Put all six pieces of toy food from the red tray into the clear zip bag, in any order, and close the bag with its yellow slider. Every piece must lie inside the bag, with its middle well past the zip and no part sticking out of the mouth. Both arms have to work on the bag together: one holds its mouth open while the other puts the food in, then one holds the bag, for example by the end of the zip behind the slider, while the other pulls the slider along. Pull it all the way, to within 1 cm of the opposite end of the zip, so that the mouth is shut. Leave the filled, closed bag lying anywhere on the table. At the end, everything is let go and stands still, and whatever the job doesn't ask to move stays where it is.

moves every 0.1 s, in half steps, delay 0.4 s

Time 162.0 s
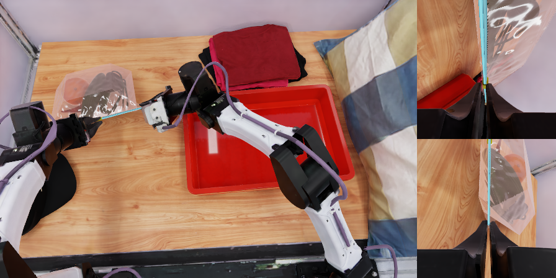C566 R454685356404527497478432570002 L422684340512573568475436573006

L426488471
R502500504 L429488475504502504500
R504500506 L449488487504504502500
R504502506 L457488489506504502500
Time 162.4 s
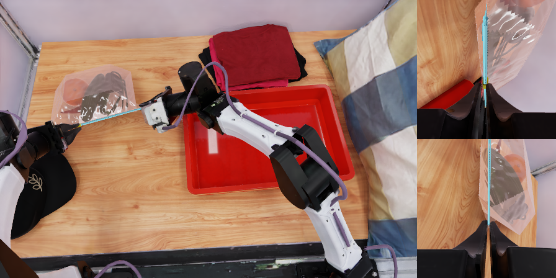C566 R454685355404527495477432570002 L410684335510573568474436572006

R504500506 L462488491506504502500
R504500506 L466488492506504502500
R504500506 L470488494
R504500506 L476488494
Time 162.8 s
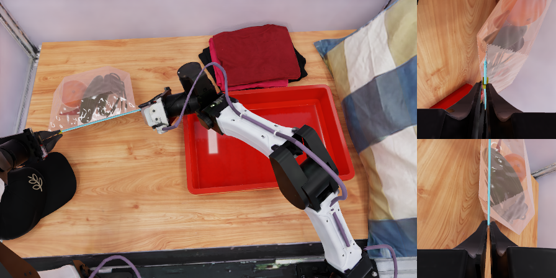C566 R454685355404527495477432570002 L402684332510573568474436572006

R502500506 L480488497
R502500504 L488490499
R502500504 L488490499
R502498504 L488490499
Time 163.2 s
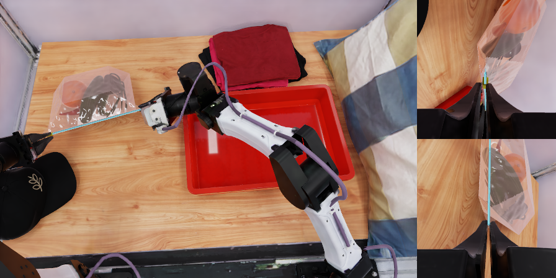C566 R454685355404527495477432570002 L396684330509572568475435572006

L484488499
R502498504 L482488497
R502498504 L484490497
R502498504 L484490497
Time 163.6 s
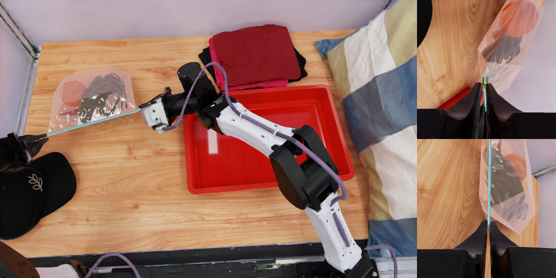C566 R454686355404527495477432570002 L394684330510572568475435572006

R502498504 L484490499
R502498504 L484490499
R502498504 L484492499
R502498504 L484492499
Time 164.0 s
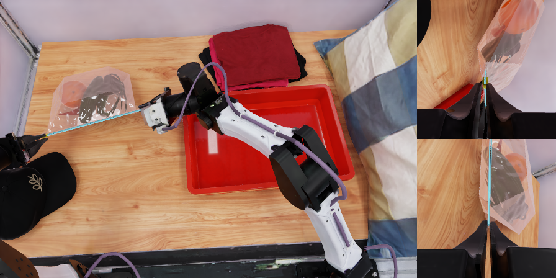C566 R453686354404527495477432570002 L394684330512572569476435572006

R502498504 L484492501
R502500504 L484494501
R502500506 L486496501
R502502504 L488498503
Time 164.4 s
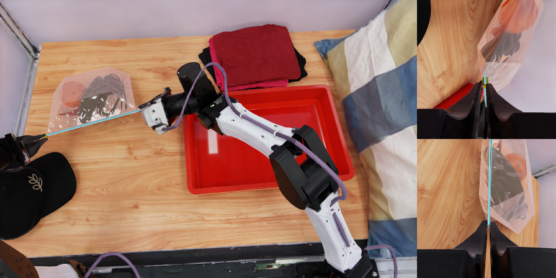C566 R453685354404527494477432570002 L394683329513571569476435572006

R504504504 L488498503
R504504504 L488498503
R504504504 L490498503
R504504504 L490500501
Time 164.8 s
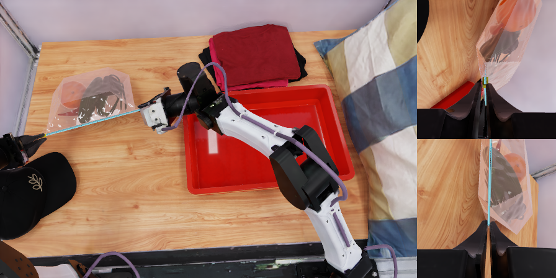C566 R453685354404527495477432569002 L394683329514570570476434571006

R504504504 L490500501
R504504504 L490500501
R504504504 L492500501
R504504504 L492500501
R504504504 L492500501
R504504504 L492500501
R504504504 L492500501
R504504504 L492500501
R504504504 L492500501
R504504504498502500529 L492500501500496502524
R504504504498502500529 L492500501500496502524
R502502502498500500524 L498502500500500500519
R483496481500492504500 L540508501497512490500
R468492462500486506500 L554514498495514486500
R465490458502484506500 L552514497495514486500
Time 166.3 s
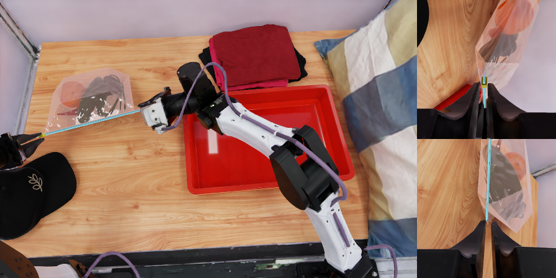C566 R456686358404529499479432571028 L387682329504570571475432569028

R472490466502486506500 L544512495495512486500
R485492483502492506500 L531510492497508488500
R498492500502496504500 L519510491497504490500
R504496506 L511508493498502494500
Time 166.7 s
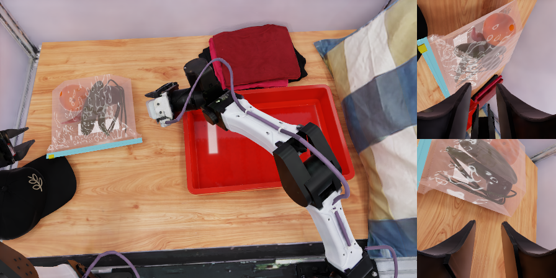C566 R456686357405530499478433571030 L388681330505570571477432569029

R506500506 L506508494
R504502506 L502508496
R502502504 L498504498
R502502504
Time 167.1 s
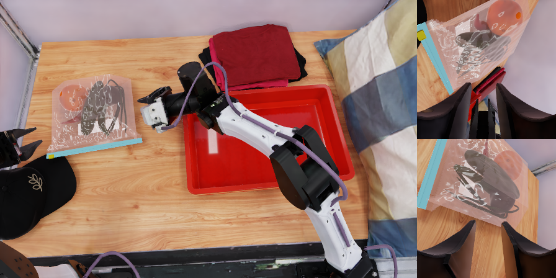C566 R454685355404528496477432570030 L391682330510571570475434571029

R502502506
R502502506
R502502504
R502502504
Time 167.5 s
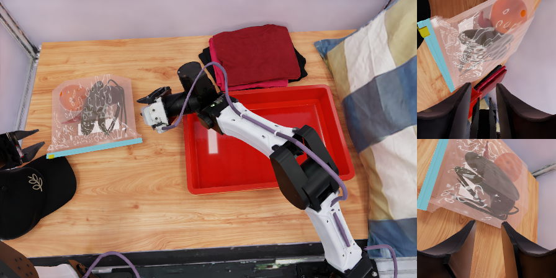C566 R454685355404527495477432570030 L392683329510571570475434571029

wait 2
R518484501 L512474495
R538464503 L525450486
R556446502 L536424478
R568428497 L542400475
R569412489 L542384477504498504500
R565410482 L540386477504496504500
R544440477500494500500 L527420480
